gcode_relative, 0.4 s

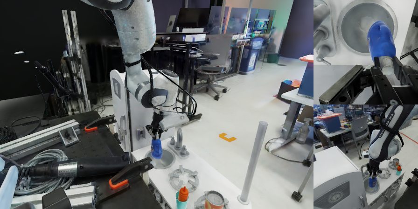R 572 225 146, -5 23 -97, -99 -11 3, 25. Camera 222 -418 647, 44 80 -41, 88 -48 0

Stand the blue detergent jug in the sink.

G91 G1 X0.0 Y0.3 Z-39.1 A-0.1 B-0.1 C0.0 S0.4
